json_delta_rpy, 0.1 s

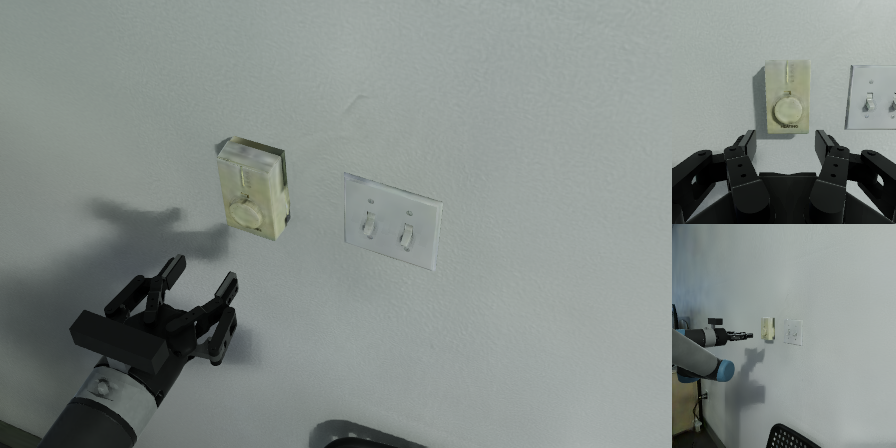R 660 389 463, 100 1 0, 1 -100 1, 56. Camera 154 -1 1230, 61 28 -74, 41 -91 0

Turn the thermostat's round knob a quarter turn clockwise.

{"arm": {"position": {"x": 13.7, "y": -1.2, "z": 1.7}, "grip": 0.59}}
